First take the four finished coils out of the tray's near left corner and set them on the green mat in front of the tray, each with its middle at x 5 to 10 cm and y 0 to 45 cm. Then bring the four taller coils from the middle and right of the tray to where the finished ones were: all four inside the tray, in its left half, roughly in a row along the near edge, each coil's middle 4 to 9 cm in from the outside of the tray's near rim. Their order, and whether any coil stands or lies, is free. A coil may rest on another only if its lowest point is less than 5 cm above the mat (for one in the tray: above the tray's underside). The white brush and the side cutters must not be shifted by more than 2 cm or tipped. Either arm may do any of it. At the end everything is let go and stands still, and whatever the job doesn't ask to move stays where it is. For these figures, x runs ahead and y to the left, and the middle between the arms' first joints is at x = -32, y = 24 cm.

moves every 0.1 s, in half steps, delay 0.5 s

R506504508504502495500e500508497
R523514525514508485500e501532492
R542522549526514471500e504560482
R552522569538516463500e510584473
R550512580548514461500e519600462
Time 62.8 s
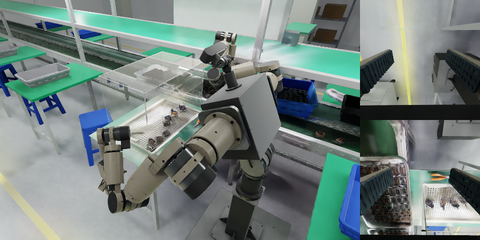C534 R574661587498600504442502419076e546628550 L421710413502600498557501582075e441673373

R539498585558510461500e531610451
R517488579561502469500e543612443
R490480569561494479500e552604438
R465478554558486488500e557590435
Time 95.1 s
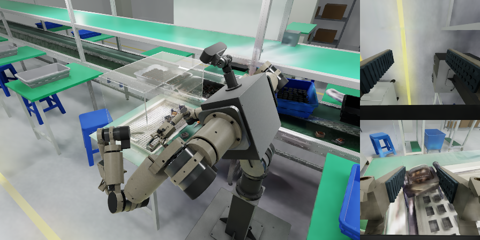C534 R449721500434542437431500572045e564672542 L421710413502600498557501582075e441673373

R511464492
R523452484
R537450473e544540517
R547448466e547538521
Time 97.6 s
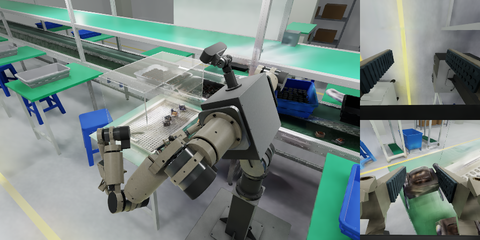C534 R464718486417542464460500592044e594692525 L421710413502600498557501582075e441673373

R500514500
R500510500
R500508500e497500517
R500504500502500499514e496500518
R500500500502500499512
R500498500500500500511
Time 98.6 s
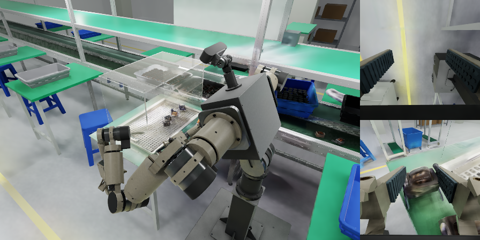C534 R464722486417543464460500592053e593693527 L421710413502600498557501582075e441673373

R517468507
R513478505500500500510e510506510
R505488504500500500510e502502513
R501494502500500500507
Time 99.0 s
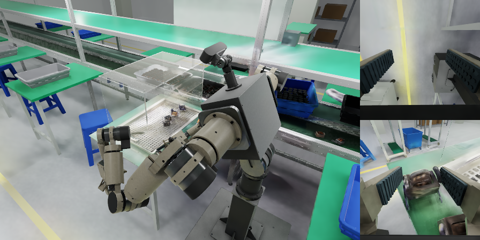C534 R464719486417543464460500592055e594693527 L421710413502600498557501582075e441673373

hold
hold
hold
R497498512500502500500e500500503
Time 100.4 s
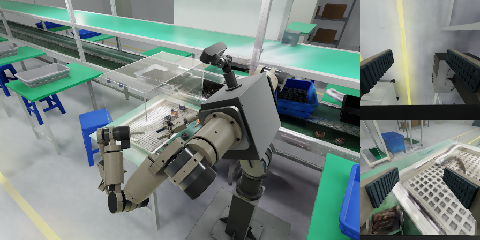C534 R458709525410542486486502599064e592693527 L421710413502600498557501582075e441673373

R578512661500536493500e492500503
R575512629500530493500e492500503
R561510592501522494500e496500501
R537506552500514497500e498500501
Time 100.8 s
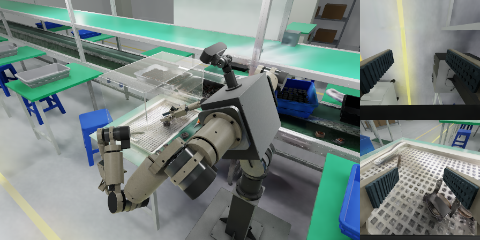C534 R466708572412545516519502598064e589692527 L421710413502600498557501582075e441673373

R514502517e500500500
hold
hold
hold
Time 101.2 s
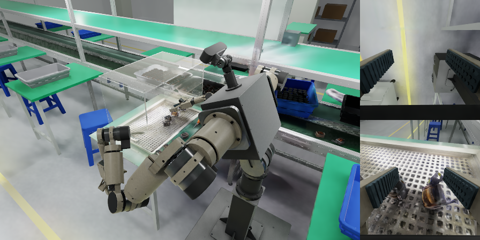C534 R481710601421549535541500591064e587692528 L421710413502600498557501582075e441673373

hold
R498512501498500497500
R497524500497500495500
R496524498497500495500
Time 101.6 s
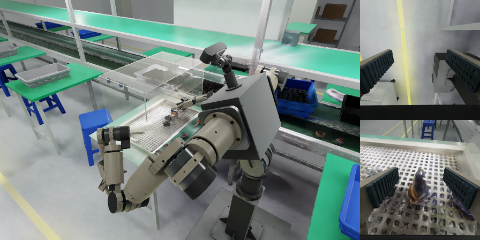C534 R483710603422550537543500590064e587692528 L421710413502600498557501582075e441673373

R496526498497500495500e507506520
R497526500497500495500e512508523
R497526500499498496500
R497524500
R500526500
R502524499
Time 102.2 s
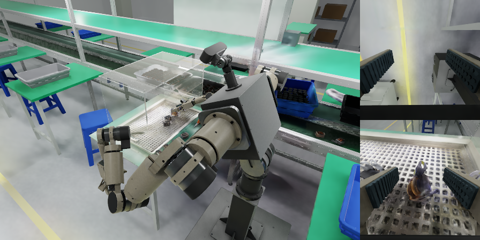C534 R482716602424554536543501590064e587692529 L421710413502600498557501582075e441673373

R500520500
R500514500
R500510500
R500506500499500498460
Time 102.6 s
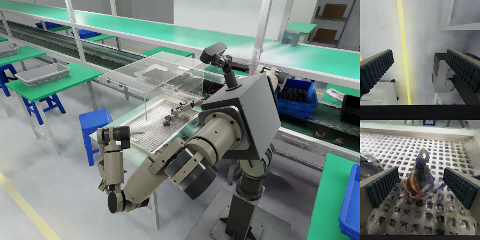C534 R482721602424555535543501590064e589693532 L421710413502600498557501582075e441673373

R500502500499500498460
R500500500500500500460e506502508
R500500500500500500460e507504507
R500500500502500499460
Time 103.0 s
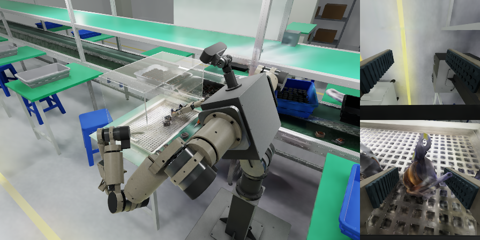C534 R482725602425555535543501590064e590694532 L421710413502600498557501582075e441673373

R500500500500500500460
R500490500
R500480500
R495462489
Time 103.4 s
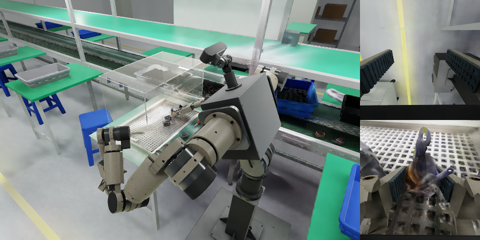C534 R482725602425556535543501590041e590694533 L421710413502600498557501582075e441673373

R492450479
R486444466
R481444457
R480444448e490490485
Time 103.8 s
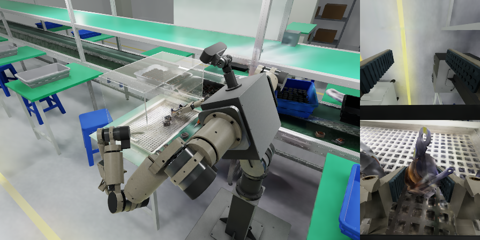C534 R482723602425556535542501591041e589693532 L421710413502600498557501582075e441673373

R479444443e494492492
R488468469
R495490493
hold
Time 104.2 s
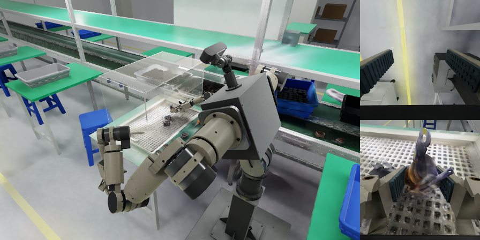C534 R480712595425556535543501590041e585690528 L421710413502600498557501582075e441673373

hold
hold
hold
hold
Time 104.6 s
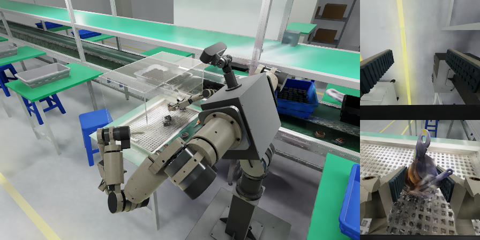C534 R477705588425556535543501591041e583689526 L421710413502600498557501582075e441673373

hold
R491500487e499498498
R464502457497496502490e494496499
R435502416491488504490e488490504
R416502378488484504490e482486506
R409506349490482503490e480484507
R416512327494480502490e480482510
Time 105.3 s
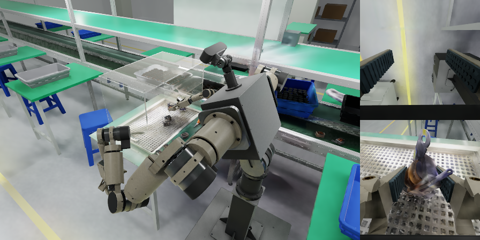C534 R476705587425556535543501590041e583688526 L421710413502600498557501582075e441673373

R433518320500478500490e481482511
R453528327504476499490e479482512
R471538349509478499490e482484513
R488544376512482499490e482484513
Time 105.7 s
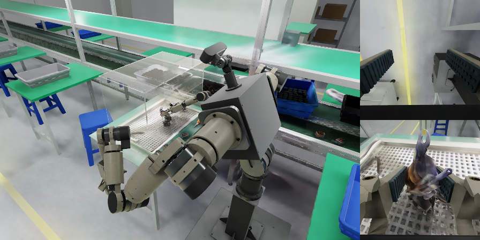C534 R460706562421557522533509594041e580686527 L421710413502600498557501582075e441673373

R497542406513486501490e487486512
R501534440510490500490e490490510
R501520467507492500490e493494505
R501508487e497498502
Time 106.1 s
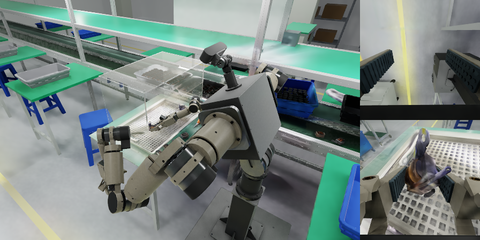C534 R449713526418557510518507598041e576683529 L421710413502600498557501582075e441673373

hold
hold
hold
hold
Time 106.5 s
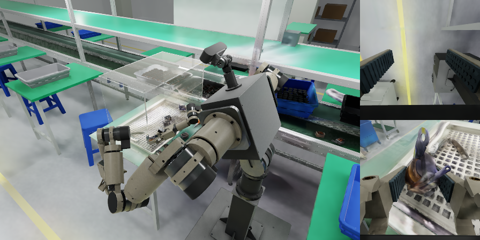C534 R449720512418556508510500600041e574680531 L421710413502600498557501582075e441673373

R501506502498502501490
R501514502
R500518500
R500516500
R502510499e494496512
R500506500e492494513
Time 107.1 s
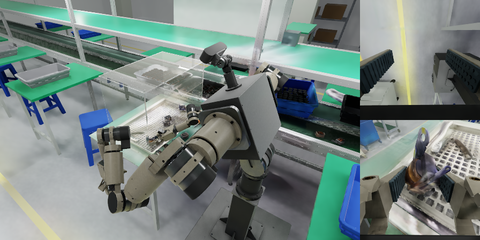C534 R448720511417556508510500600041e573680531 L421710413502600498557501582075e441673373

R498502501500500500514
R500500500499500498511
R500498500500500500510
hold
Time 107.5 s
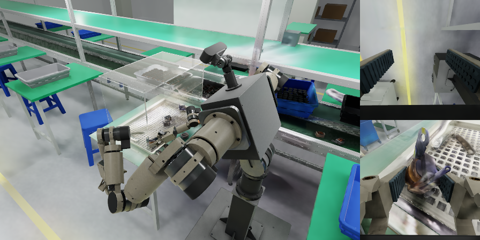C534 R449724511417556508510501599041e574680531 L421710413502600498557501582075e441673373

R502490499
R500480500e492492516
R509466499e493496522
R519454499
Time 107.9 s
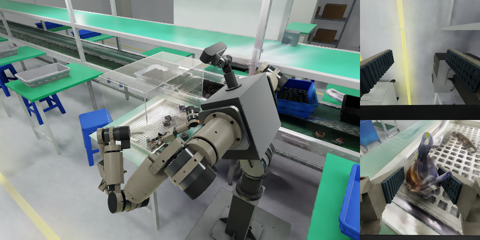C534 R448724511417556508510501599051e573680533 L421710413502600498557501582075e441673373

R529452496
R538452495
R525470497500500500523
R509486499500500500523
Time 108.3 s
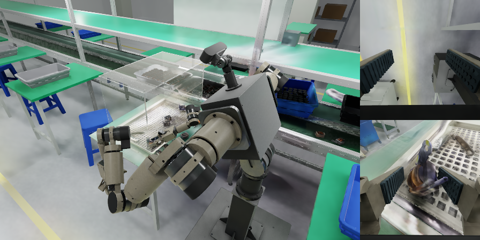C534 R450718511417556508510501599051e573680535 L421710413502600498557501582075e441673373

R503494500500500500516e495496511
Re495496511
hold
hold
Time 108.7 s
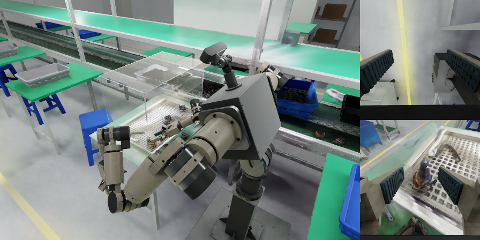C534 R456711511417556508510501599057e574681537 L421710413502600498557501582075e441673373

hold
R502502516500506497500e496496501
R503506559500522493500e490490500
R508506607497542490500e482484498
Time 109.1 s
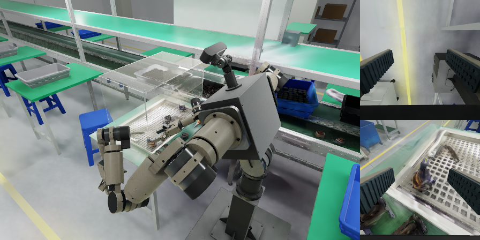C534 R456710511417556508510501599074e574681538 L421710413502600498557501582075e441673373

R521502643497560490500e475476496
R538492657499570491500e470472497
R555482653498572494500e472472495
R561476631498568497500e475474496
R557476597498556501500e479478495
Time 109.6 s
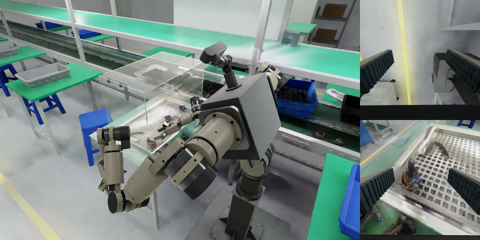C534 R457712524423560522528501596074e572679538 L421710413502600498557501582075e441673373

R537482555500534503500e489488498
R513492518500512500500e496494501
hold
hold
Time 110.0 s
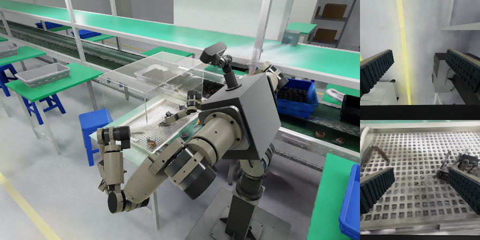C534 R469709556448565556573499568074e567674537 L421710413502600498557501582075e441673373

hold
hold
R496510508
R492518513498504501500
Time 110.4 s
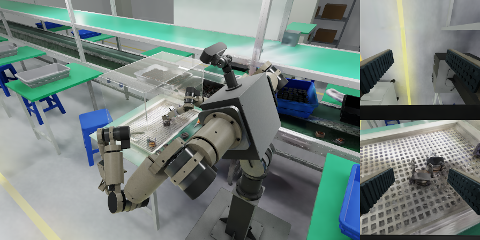C534 R473707563457564563582500557074e565671537 L421710413502600498557501582075e441673373

R492520516
R490520514500504500500
R492520516
R490520514501504502500e489484515
R493522515e486482515
R492518516502504499500
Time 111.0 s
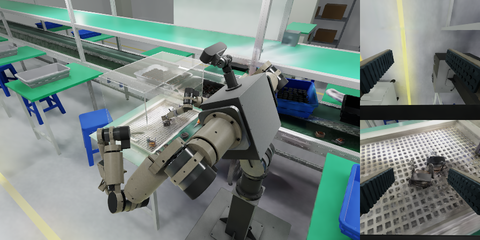C534 R472711566458565564584501555074e564670538 L421710413502600498557501582075e441673373

R494522512
R495522506
R498526504
R500526503500502500500
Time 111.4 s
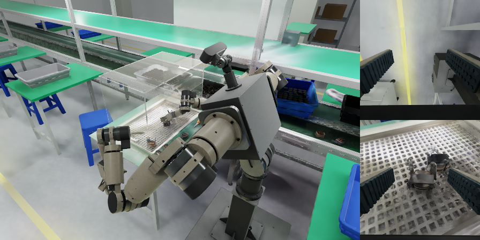C534 R470715569459564565585501552074e562668538 L421710413502600498557501582075e441673373

R501516502
R502512499
R500516500e497494510
R500514500e495492511
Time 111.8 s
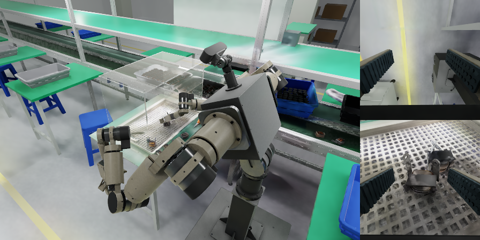C534 R469720570460564566586500552074e561667538 L421710413502600498557501582075e441673373

R498506501
R500504500500500500460
R500502500500500500460
R500500500500500500460
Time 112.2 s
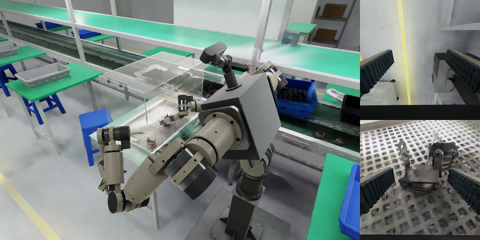C534 R469724570461565566586501551074e561666538 L421710413502600498557501582075e441673373

R500500500500500500460
R500500500500500500460
R500500500500500500460
R500490500
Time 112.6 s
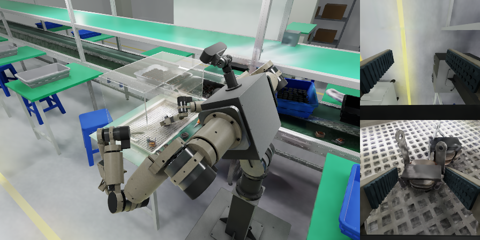C534 R469724570461564566586500551054e560666539 L421710413502600498557501582075e441673373

R500480500
R515464490
R531452478
R520474486
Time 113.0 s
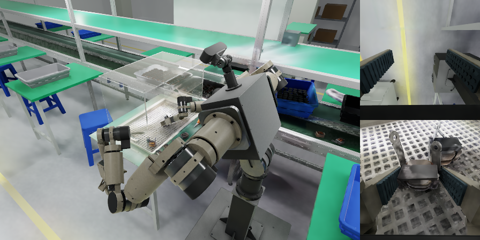C534 R469724570461564566586500551054e561666539 L421710413502600498557501582075e441673373

R502494496
R500500500
hold
hold
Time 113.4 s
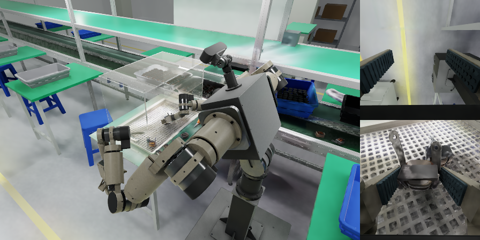C534 R473717568461564566586500551054e562667540 L421710413502600498557501582075e441673373

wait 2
R491504484500492500490e504506502
R470512445498468497490e513516505
R454520400497444495490e524530510
R451518366499430498490e531536510
R462510350501428502490e534536510
R480504365501438504490e530530508
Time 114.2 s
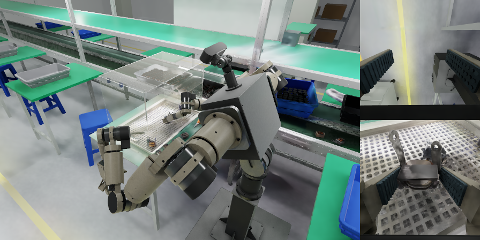C534 R472717566459564565585500553054e564670541 L421710413502600498557501582075e441673373

R493500411501460504490e520520508
R500500468500486500490e507506503
hold
hold
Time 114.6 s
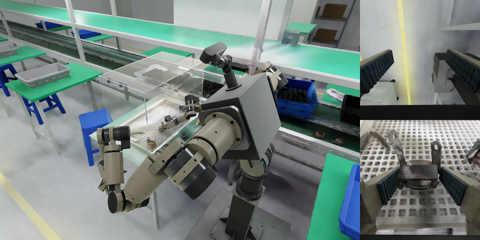C534 R462720538434565537549500587054e568675542 L421710413502600498557501582075e441673373

hold
hold
R501508502
R501516502
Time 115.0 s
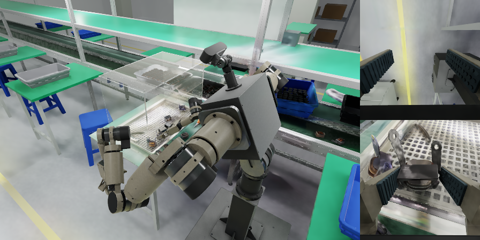C534 R461720527428565525533500594054e571678543 L421710413502600498557501582075e441673373

R501516502
R500514500
R500510500
R502508499
R500504500500500503514
R500500500500500503511
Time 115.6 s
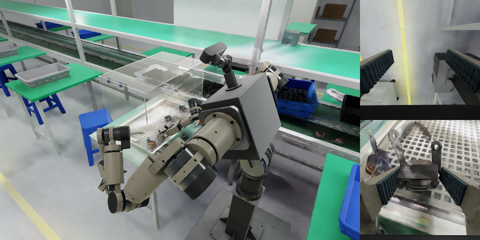C534 R461722528428565525533500594054e572678543 L421710413502600498557501582075e441673373

R500500500500500500510
hold
R500490500
R500478500e490488510
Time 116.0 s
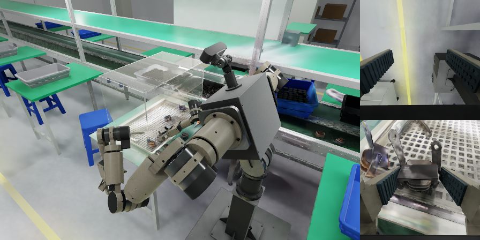C534 R461724528427564525533501594055e572679543 L421710413502600498557501582075e441673373

R506472498e491490511
R510470497
R517470493
R523470491
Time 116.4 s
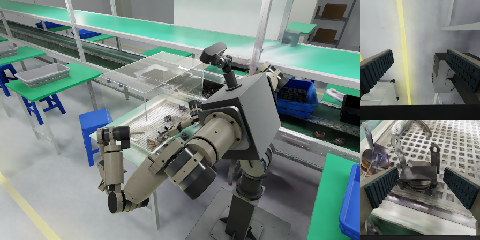C534 R461723527427564525533501594065e572679543 L421710413502600498557501582075e441673373

R515480494500500500510
R506488498500500500510
R502494499500500500508
hold
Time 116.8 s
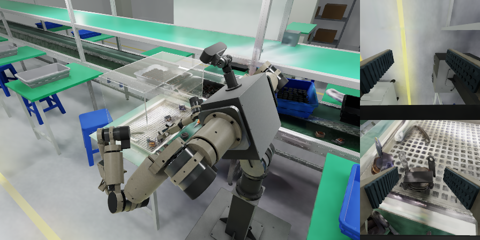C534 R464717527427564525533501594065e571678545 L421710413502600498557501582075e441673373

hold
hold
R497496512500504500500e500500497
R488484548500514503500e500502490
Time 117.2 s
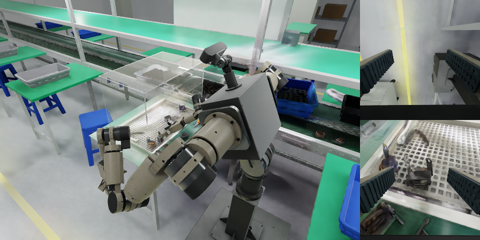C534 R466714526427564525533501594074e572678545 L421710413502600498557501582075e441673373

R483474593497528507500e504506485
R491476632496538505500e503508480
R508486659498544501500e504508478
R529500668499546498500e504508478
R547514656498544494500e504508482
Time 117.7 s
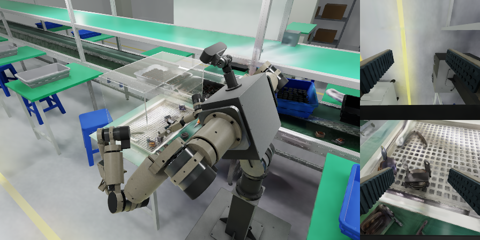C534 R465712531428563529538501593074e572678544 L421710413502600498557501582075e441673373

R551520623500536493500e502506486
R537514572499520496500e503504493
R516506526499508498500e503502498
R503502505
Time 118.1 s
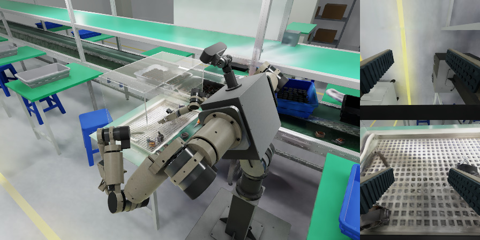C534 R467709568442563552568502573074e573680540 L421710413502600498557501582075e441673373

hold
hold
hold
R496512505
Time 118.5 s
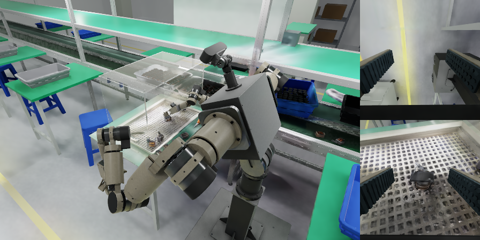C534 R474711581451564559577500564074e573681539 L421710413502600498557501582075e441673373

R493522507
R493524507
R493524507
R494526509e502500520
R494526509e501498522
R493524510
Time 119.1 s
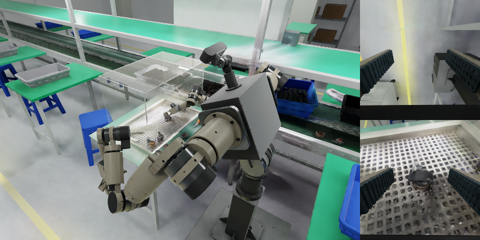C534 R473714582451564559577501563074e573681539 L421710413502600498557501582075e441673373

R494524509502498499500
R494520509
R495518506
R496514505
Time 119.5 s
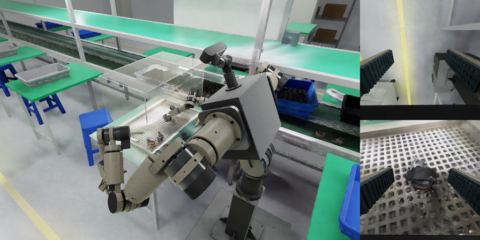C534 R471719583451564559577501563074e573680541 L421710413502600498557501582075e441673373

R498510504
R500504503500500500460
R500500500500500500460
R500500500500500500460
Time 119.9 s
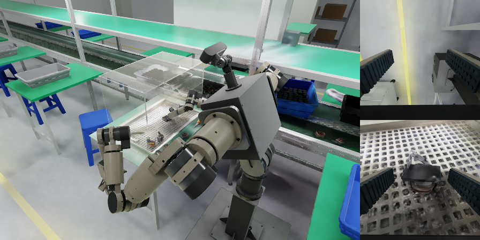C534 R470724585451564559577500564074e573680542 L421710413502600498557501582075e441673373

R500500500500500500460
R500500500500500500460
R500500500500500500460
hold
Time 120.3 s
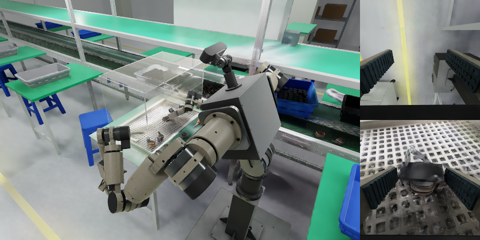C534 R470725585451564559577500564047e572680543 L421710413502600498557501582075e441673373

R500490500
R500480500
R510470493e504500512
R520462486e509506513
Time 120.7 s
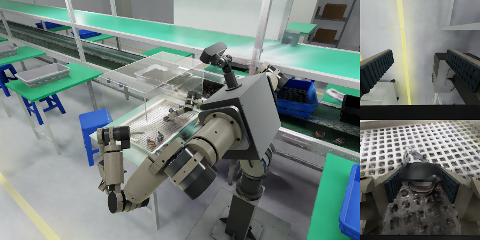C534 R469725585451564559577500564046e572680543 L421710413502600498557501582075e441673373

R529456479
R538458470
R522478482
R505496497
